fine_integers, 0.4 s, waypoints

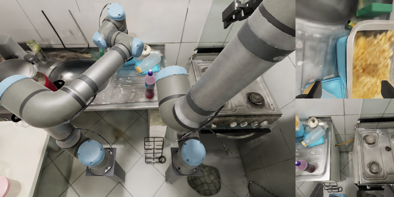R 263 -313 669, 48 -1 -88, -1 -100 1, 88. L 592 125 297, 35 8 -93, 91 19 36, 88. Camera -196 -25 981, 53 0 -85, 0 -100 0
26276,-31315,66911,30346,-97,7722,8760,59204,12472,29658,18250,22350,4238,8760

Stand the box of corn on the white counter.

26276,-31315,66911,30346,-97,7722,8760,59387,12269,29495,18077,22492,4167,8760
